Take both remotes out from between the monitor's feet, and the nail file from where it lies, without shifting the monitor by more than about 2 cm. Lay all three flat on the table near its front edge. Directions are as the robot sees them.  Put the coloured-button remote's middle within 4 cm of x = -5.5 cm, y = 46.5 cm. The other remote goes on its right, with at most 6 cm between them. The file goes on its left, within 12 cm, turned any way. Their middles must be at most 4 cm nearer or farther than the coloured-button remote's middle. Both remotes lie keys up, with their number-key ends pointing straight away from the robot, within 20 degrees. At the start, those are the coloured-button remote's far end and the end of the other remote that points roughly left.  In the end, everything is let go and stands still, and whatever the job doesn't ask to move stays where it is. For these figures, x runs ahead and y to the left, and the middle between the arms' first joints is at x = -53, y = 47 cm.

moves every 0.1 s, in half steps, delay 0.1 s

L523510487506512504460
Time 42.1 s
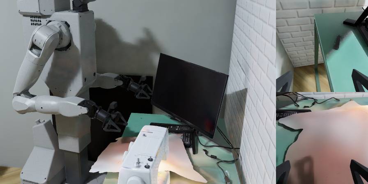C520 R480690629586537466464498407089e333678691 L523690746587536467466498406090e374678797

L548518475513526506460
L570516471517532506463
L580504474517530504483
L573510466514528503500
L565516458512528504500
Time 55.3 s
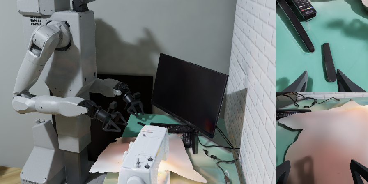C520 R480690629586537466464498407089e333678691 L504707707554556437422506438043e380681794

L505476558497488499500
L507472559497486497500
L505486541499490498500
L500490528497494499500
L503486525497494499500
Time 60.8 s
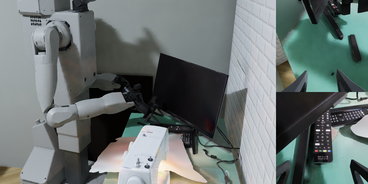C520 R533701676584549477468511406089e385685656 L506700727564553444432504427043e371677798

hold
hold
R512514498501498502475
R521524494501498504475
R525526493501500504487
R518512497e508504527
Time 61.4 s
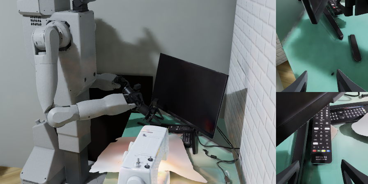C520 R535705675583551477468510406063e386685655 L506700727564553444432504427043e371677798

R515508505e506506532
R513512506
R510516505501498502500
R510516498
R511510500501498502500
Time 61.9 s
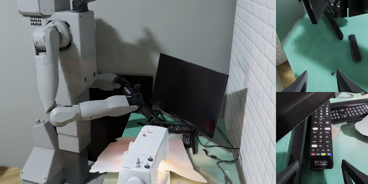C520 R538708674582552477467511406064e389685659 L506700727564553444432504427043e371677798

R513506501e507502519
R513508501e506502521
R507506506
R500504506
hold
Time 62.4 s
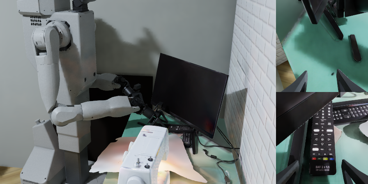C520 R540709674582552478468511406064e391685661 L506700727564553444432504427043e371677798

hold
R506512498
R513520495502500499500
R515522494
R512510498
R513504499
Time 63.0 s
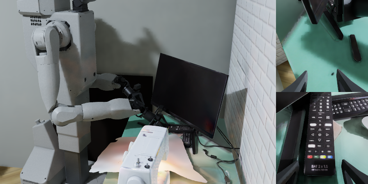C520 R541714673582553478468511406064e391685661 L506700727564553444432504427043e371677798

R511506500
R513508501
R511512500
R510508498
R507502502
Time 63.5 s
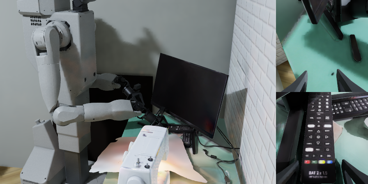C520 R543716672582553478468511406064e393685661 L506700727564553444432504427043e371677798

R503500503
R503500503
R503500503
R501500504
R501500504
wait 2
R501500504502498499468
R501500502502498499468
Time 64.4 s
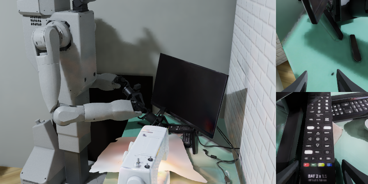C520 R544716672582552478468512406057e393685661 L506700727564553444432504427043e371677798

R499500498500500500481
R499500496500500500488
R499498498500500500488
R499498498500500500488
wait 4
R479478501
R459454505499500503490
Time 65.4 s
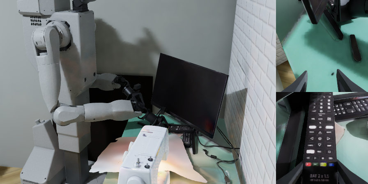C520 R544716673582553479469512406045e392685661 L506700727564553444432504427043e371677798

R440460510500500504490
R429486510500500506490
R421502511498500507490
R445508506
R447504507500500504490e451504517
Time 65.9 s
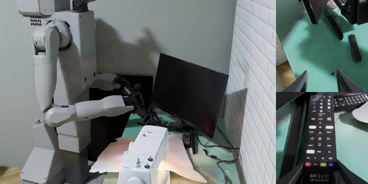C520 R529710676580556479469509406045e381686661 L506700727564553444432504427043e371677798

R440498510500500504490e442504522
R427492515500500504490
R446504516
R447508513500498506490
R442504511498500507490e446498527
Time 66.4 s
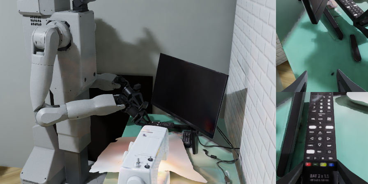C520 R515711679577560480469508405045e368686664 L506700727564553444432504427043e371677798

R431502511497500508490e436498535
R428514523499500509490
R436514529501498508490
R447508518500500506490
R460502509498500505490e462494525
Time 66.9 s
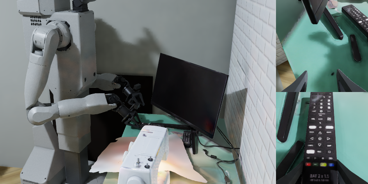C520 R500714683573565480469505405045e356685668 L506700727564553444432504427043e371677798

R470502505e468496529
R481506505
R485510510503500501490
R489508504
R489508504
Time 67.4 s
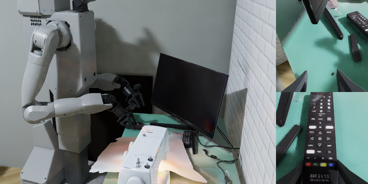C520 R494716683571567478469503405045e350684672 L506700727564553444432504427043e371677798

R491508504e486498520
R491510504498498501490e486498525
R486512508
R493506505
R496504501
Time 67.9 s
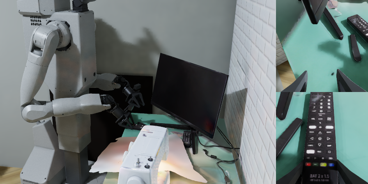C520 R492717684571567479470502405045e347684674 L506700727564553444432504427043e371677798

hold
hold
R501500502500500500514
R500500500500500500511
R500500500500500500509
hold
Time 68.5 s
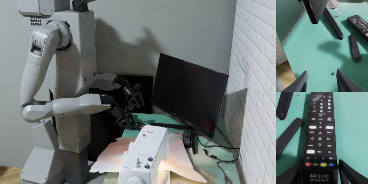C520 R492717685571567479470502405055e347684674 L506700727564553444432504427043e371677798

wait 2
R510466492500498500500
R520430486500494500500
R541434467497482497500
R557456453494472496500
R543482450493478498500
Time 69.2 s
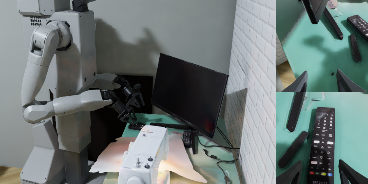C520 R496708683573567486479503402055e351684670 L506700727564553444432504427043e371677798

R541490438491478499500e545486376
R547490454493470498500e554476360
R538494464494472500500e548474373
R549486432489474498500e556462365
R557482429489470498500
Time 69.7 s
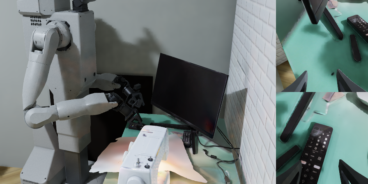C520 R506706673575566499500499400055e361681644 L506700727564553444432504427043e371677798

R543486450493476498500
R544486447492478497500
R548492452493472498500e557440395
R535496461494476500500e550446411
R551486436490478497500e554438411
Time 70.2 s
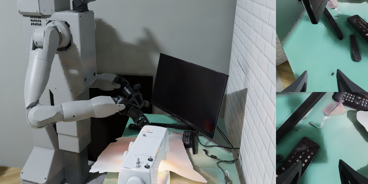C520 R515704665574566515524495403055e373671622 L506700727564553444432504427043e371677798

R562482432490472495500
R549486447492478497500
R551488449492476497500e553450448
R557492446490470497500
R543498460494476500500
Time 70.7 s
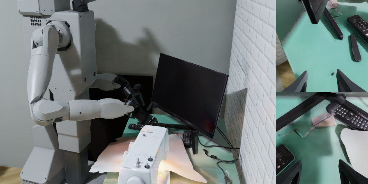C520 R526703655570565528544491411055e385660607 L506700727564553444432504427043e371677798

R558488444492478497500e555460471
R565488446492472497500
R548492458493480498500
R554492456492480497500
R558498467494470496500
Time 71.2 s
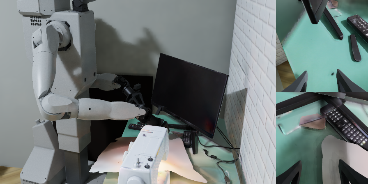C520 R537703645563567539562486423055e398651601 L506700727564553444432504427043e371677798

R548500475495478498500
R559490469494480496500
R561496470495470498500
R553500471495480498500
R555488477496482495500
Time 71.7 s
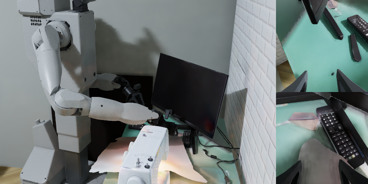C520 R548705638553569550579483440055e413646603 L506700727564553444432504427043e371677798

R545496483497476497500
R548508473494480500500
R536494487497488497500
R529492491499490496500
R525498493499488498500
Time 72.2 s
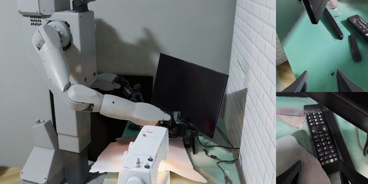C520 R558704634546569556586480454055e427642608 L506700727564553444432504427043e371677798

R525506486496490501500
R521500494497492499500
R520494497499492498500
R519494493499492498500
R519498493497492499500
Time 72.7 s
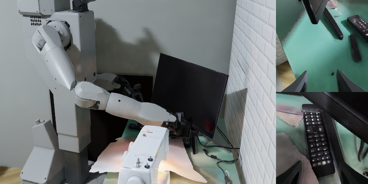C520 R562706632541569559590479462055e434640612 L506700727564553444432504427043e371677798

R517500494497494499500
R513498495498496501500
R508498499
R504498500
hold
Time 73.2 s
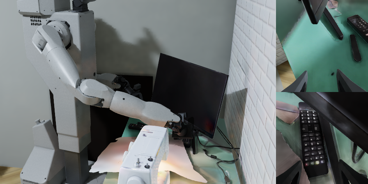C520 R564706631539570560591479465055e440639616 L506700727564553444432504427043e371677798

hold
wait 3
R504510499499498496460
R504524500499496496460
R507532502499496496460
R509532507499494496479
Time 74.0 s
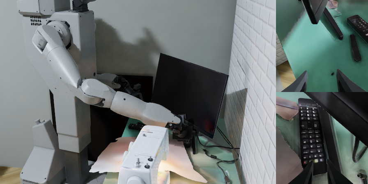C520 R565708630539570560592477467011e441639617 L506700727564553444432504427043e371677798

R499534509
R488536507
R484524508502504499500
R482516509500508500500
R477518513499510503500
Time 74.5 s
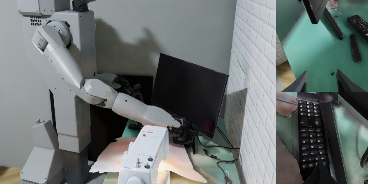C520 R566713632541569560591474468000e443640621 L506700727564553444432504427043e371677798

R476518516500508504500
R476518516500508504500
R479516517501508504500
R480512510
R484508504
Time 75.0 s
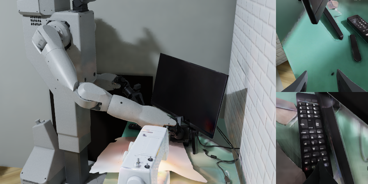C520 R563713636545569557588474461000e436643616 L506700727564553444432504427043e371677798

R490482495503500507500
R495458491508500510500
R498460490517500517500
R509468495523502521500
R513478501526502524500
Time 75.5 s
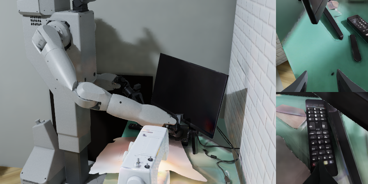C520 R560709635537569563591487461000e436642616 L506700727564553444432504427043e371677798

R513484518529500525500
R512490521516500515500
R512494515
R506492504
R500498494
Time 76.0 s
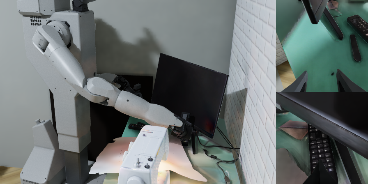C520 R562706638527564572592505461000e447639624 L506700727564553444432504427043e371677798

R500500494
R500500494
hold
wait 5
R501506504502500499540
R503510507500500500540
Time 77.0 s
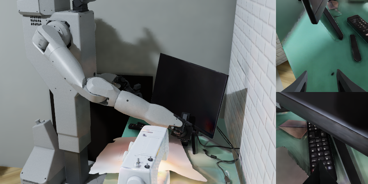C520 R562706637528564572592505460004e447639624 L506700727564553444432504427043e371677798

R504514509500498500540
R506514517500496500526
R506520521500496500512
R504524518
R502520510
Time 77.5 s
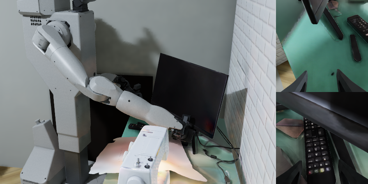C520 R563710637529563572591505459054e450639628 L506700727564553444432504427043e371677798

R497518510
R494518507
R493518505
R496518506
R495522504
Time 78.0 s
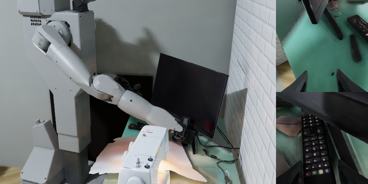C520 R564713638529562573591504460054e453638634 L506700727564553444432504427043e371677798

R493524505
R493522505
R493516505
R494512507
R493510505
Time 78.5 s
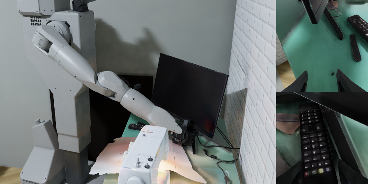C520 R564715638530562572591504459054e458636640 L506700727564553444432504427043e371677798

R493510505e495506498
R491510505e494508496
R493508505e494506496
R494508502
R498504501
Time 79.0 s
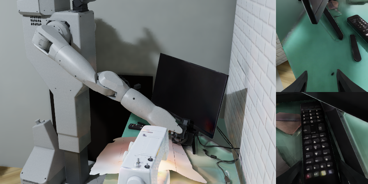C520 R564716639529563572592504460054e459636641 L506700727564553444432504427043e371677798

R497502497
R497504499
R497502499
Re495504493
Re493504494
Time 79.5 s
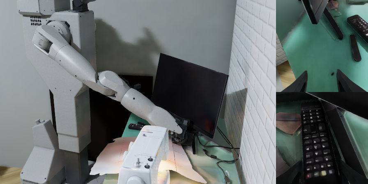C520 R563716639528563572592504460054e459636641 L506700727564553444432504427043e371677798

R499502498500500500478
R499502498500500500478
R501502497500502500483
R502502499500502500484
R502502499500502500484
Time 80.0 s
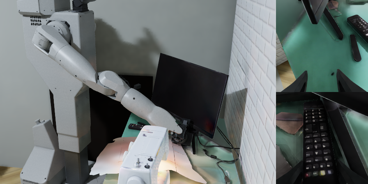C520 R563716639527563573592505461048e458636640 L506700727564553444432504427044e371677798

hold
hold
hold
hold
hold
R503502497
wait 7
R504484499500496494490
R504468500499492487490
R507454497504492481490e450514425
R507442489510490477490e462506439
R502442489510498486490
R500446494503506497490
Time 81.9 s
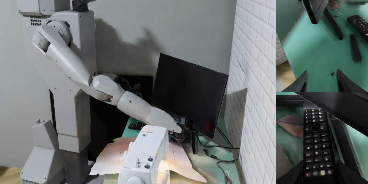C520 R562712639528559575594497467048e450639630 L506700727564553444432504427043e371677798

R495434498504512499490e424512413
R491448493504510499490
R480468497503516497490
R476484505502516499490
R460484519506520500490
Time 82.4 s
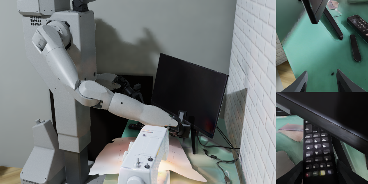C520 R560703638537559572590496457048e436641615 L506700727564553444432504427043e371677798

R473480508506518498490
R463472510506522498490
R455474511504532500490
R446466521506536498490
R432482519504536500490
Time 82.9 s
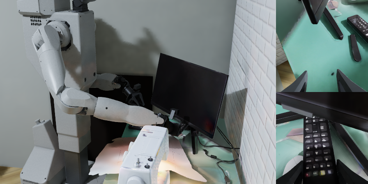C520 R551702641553559562577498436048e416646605 L506700727564553444432504427044e371677798

R431488522505536502490
R433484527505536502490
R438486528504536500490
R437486532506534500490
R437490532507534502490
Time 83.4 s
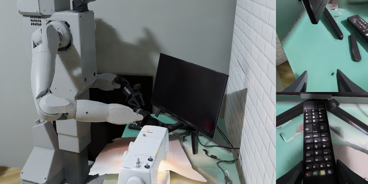C520 R535702645570560540550499414048e392652601 L506700727564553444432504427044e371677798

R439492530505536502490
R438496534504536500490
R438496539506534500490
R439496538507536502490
R441496542509536501490
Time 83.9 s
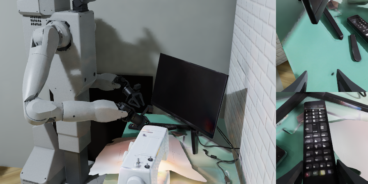C520 R519704649578561514518499402048e375660607 L506700727564553444432504427044e371677798

R444494545508534499490
R443496543508536499490
R444494538508538499490
R446492538508536499490
R445496540508536499490
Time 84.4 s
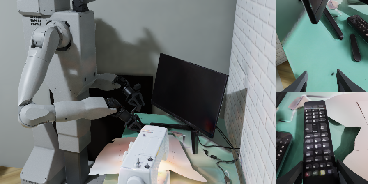C520 R504706655578562488484500401048e361670621 L506700727564553444432504427044e371677798

R445498536508538499490e446550617
R457510533508526499490e449542613
R466520530506518498490e455532601
R472524528506512500490
R486512514506508498490
